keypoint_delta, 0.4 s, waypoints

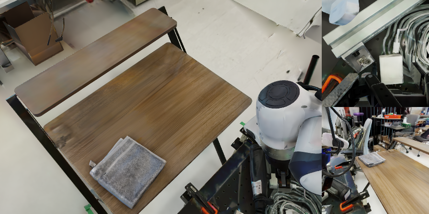R 330 708 257, 34 93 -10, -20 -4 -98, 54. Camera 810, 0 82 57, 100 0 0

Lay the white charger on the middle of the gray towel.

R504525499502500492501500501
